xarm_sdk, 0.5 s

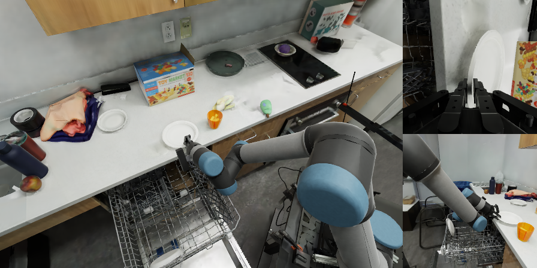R 734 -50 33, 64 -46 -62, 50 -36 79, 8. Camera 438 382 810, 27 -53 -80, -89 -45 0
arm.set_servo_cartesian([734.0, -50.3, 33.0, 128.2, -0.1, 54.3])
arm.set_gripper_position(84)

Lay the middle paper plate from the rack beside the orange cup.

arm.set_servo_cartesian([734.6, -52.0, 28.3, 128.2, -0.1, 54.3])
arm.set_gripper_position(0)
